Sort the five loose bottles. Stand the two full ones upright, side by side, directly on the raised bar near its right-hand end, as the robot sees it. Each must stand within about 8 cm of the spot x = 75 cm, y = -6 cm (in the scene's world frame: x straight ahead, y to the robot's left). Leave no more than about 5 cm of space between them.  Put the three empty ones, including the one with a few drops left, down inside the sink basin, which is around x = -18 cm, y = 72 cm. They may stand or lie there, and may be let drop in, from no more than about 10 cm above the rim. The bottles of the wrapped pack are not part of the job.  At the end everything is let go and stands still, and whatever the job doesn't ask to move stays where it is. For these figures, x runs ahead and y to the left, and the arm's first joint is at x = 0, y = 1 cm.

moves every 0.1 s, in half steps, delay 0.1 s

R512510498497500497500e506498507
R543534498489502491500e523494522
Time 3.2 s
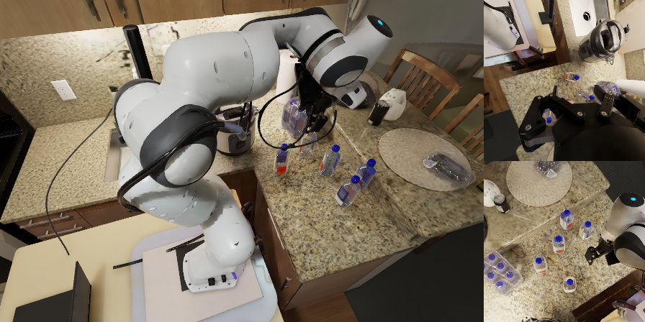C550 R549635404475594522500477597087e467566320

R589568496475502480500e551490543
R638606500464500469500e585488568
R674634510459494462500e621490585
R695648531460486458500e654498589
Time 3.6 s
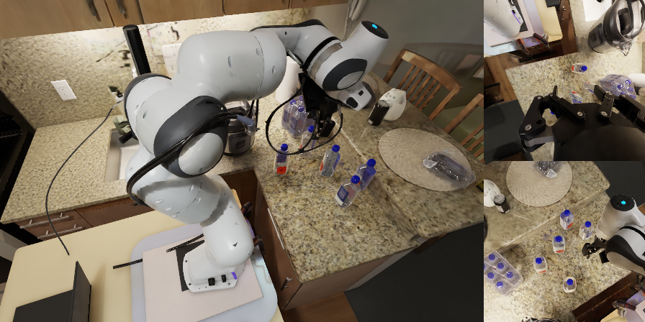C550 R561645402487599511497488599087e473565325

R698650560471476459500e680510584
R686642592484468461500e694524569
R664630622498462465500e693538553
R634610639510462470500e682548537
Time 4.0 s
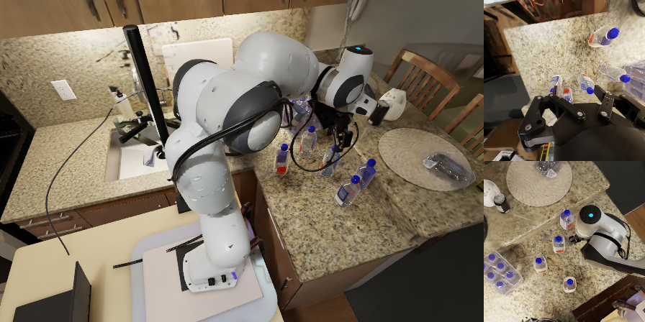C550 R588668408510599495483507598087e494566335

R602582647520464475500e662552518
R578554635526470482500e636548501
R555526600522480491500e599538495
R537506562515490495500e561526494
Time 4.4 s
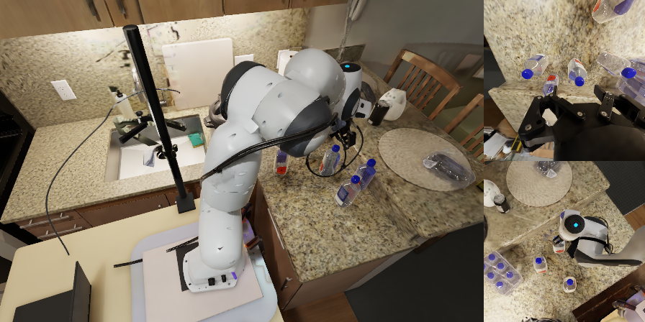C550 R601682426523597504466504594087e514571339

R525492536510496497500
R516486520
R512486513
R511488507
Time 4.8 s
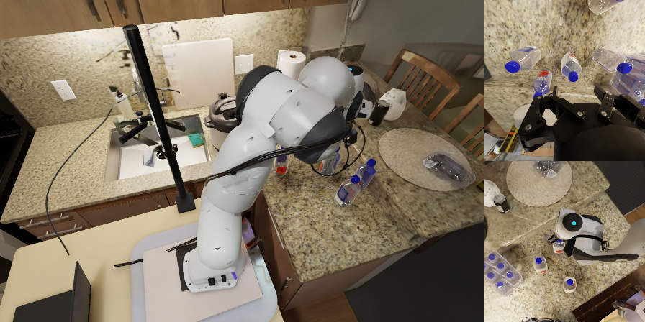C550 R603684431523597510462500593087e520574339

R510490505
R509492503
R507496502
R503500503
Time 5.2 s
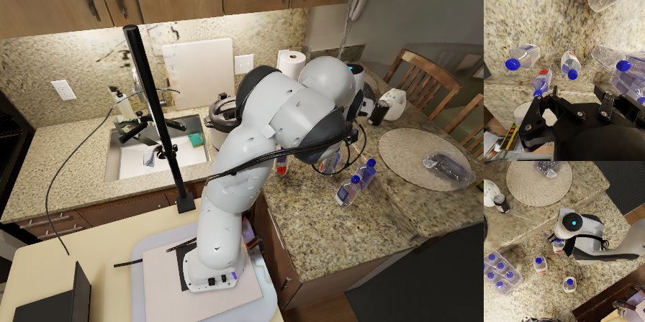C550 R604682431525596510462500593087e521574339

hold
hold
hold
hold
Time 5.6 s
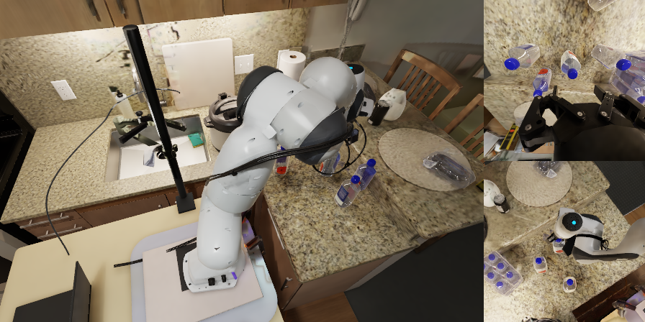C550 R605682432524596511463499593087e521574339

hold
hold
R495520497500500500479
R491540497498500501479
R488566495498500501481
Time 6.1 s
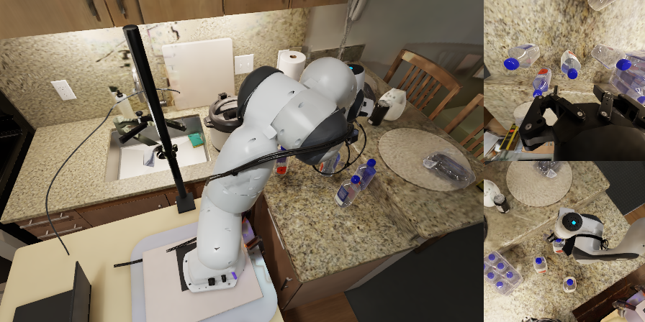C550 R605683432525596511463499593080e522574339

R486586494500500500491
R488580493
R489568493
R492540494498500501473
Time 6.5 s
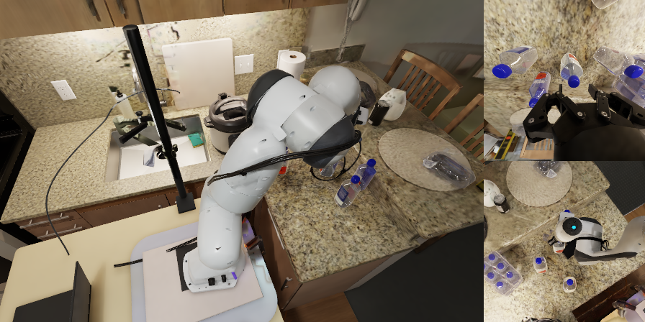C550 R604693432524596511463499593065e526577339

R494520495498500499473
R496506495498500499476
R496500495499500498485
R498500494499500498495
